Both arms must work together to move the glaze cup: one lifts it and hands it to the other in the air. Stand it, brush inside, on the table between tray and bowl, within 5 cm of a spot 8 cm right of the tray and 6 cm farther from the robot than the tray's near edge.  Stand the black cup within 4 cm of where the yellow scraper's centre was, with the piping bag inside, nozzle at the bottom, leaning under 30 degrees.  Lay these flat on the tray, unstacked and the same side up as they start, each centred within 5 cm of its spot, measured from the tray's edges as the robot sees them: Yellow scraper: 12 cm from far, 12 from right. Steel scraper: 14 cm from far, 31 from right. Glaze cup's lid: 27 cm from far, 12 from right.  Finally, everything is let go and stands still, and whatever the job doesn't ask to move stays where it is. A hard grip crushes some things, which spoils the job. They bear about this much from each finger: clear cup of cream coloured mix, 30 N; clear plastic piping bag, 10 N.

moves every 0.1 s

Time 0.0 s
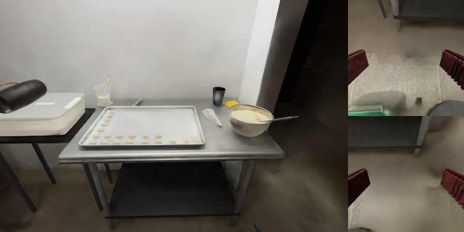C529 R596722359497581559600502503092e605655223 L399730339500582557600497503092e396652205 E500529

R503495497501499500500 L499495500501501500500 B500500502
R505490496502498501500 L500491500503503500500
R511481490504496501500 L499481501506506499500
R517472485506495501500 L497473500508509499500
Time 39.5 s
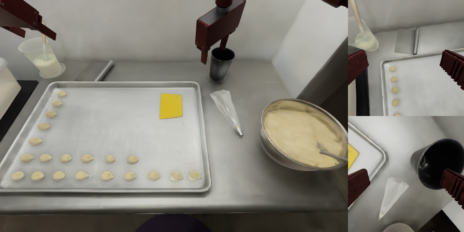C554 R538593389506599515573485566092e592522309 L397566374508582556599500486092e330526269 E500554

R519505516496495497500
R511503510497497499500
R504501504
hold
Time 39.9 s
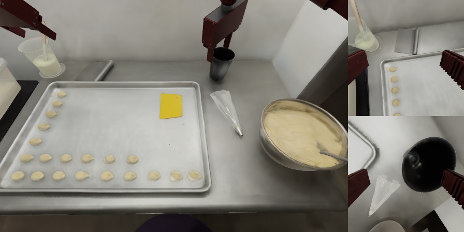C554 R542594393508599512570486570092e587525309 L397566374508582556599500486092e330526269 E500554

hold
hold
hold
R500506500500500500460
R499511500500500500460
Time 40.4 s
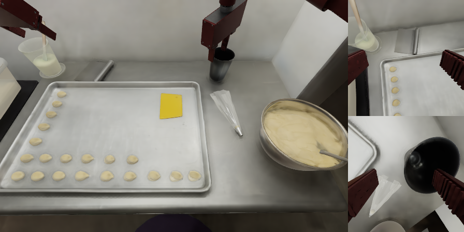C554 R541596392507599511570487570063e587526309 L397566374508582556599500486092e330526269 E500554

R499517501500500500460
R500522502500500500474
R501522502500500500491
R502521502
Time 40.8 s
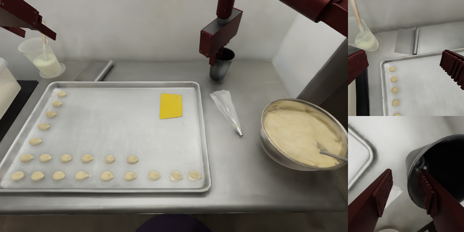C554 R541604393507599511570487570031e588529311 L397566374508582556599500486092e330526269 E500554

R502515501
R501510501
R500505501
hold
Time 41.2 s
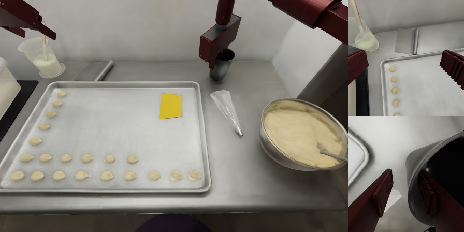C554 R541608393507599511570487570031e589531311 L397566374508582556599500486092e330526269 E500554

hold
hold
R501500500500500500474
R500500500500500500474
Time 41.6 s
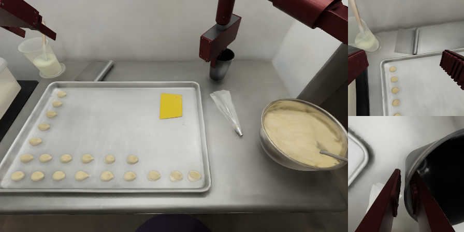C554 R542608393507599511570487570007e589531311 L397566374508582556599500486092e330526269 E500554

R500500500500500500495
hold
hold
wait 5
R502493500
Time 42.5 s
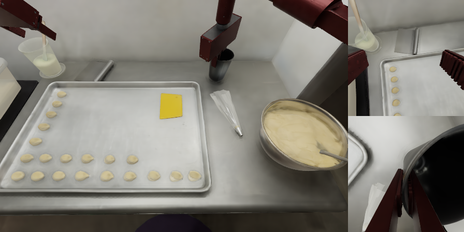C554 R542608393507599512570487570004e589531311 L397566374508582556599500486092e330526269 E500554

R503486501
R512476502
R521469504
R541473507
